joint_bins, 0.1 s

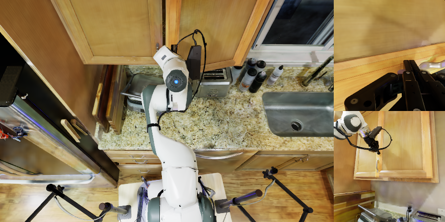R joints -6 -35 0 -121 -3 143 -89, 540 -63 697, 82 -11 -56, -56 6 -83, 0. Camera -130 57 1438, 46 -6 -88, -13 -99 0

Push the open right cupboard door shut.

128 138 129 137 127 128 130 1
